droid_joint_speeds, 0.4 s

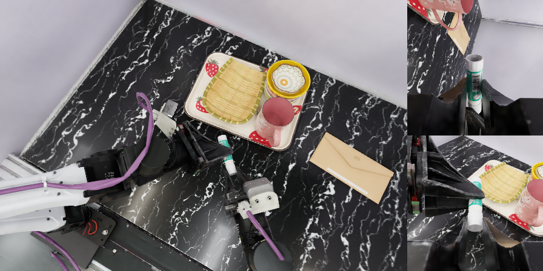R joints 52 71 32 33 9 1, 265 -5 216, 73 68 -9, 68 -73 0, 19. L joints -42 70 38 12 -9 -91, 297 33 211, 80 -49 -34, 27 -22 94, 19. Camera 148 1 766, 28 15 -95, 47 -88 0

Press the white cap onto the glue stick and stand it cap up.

[0.00, 0.00, 0.00, 0.00, 0.00, 0.00, 1.00, -0.10, -0.01, 0.01, -0.02, -0.10, -0.04, 1.00]
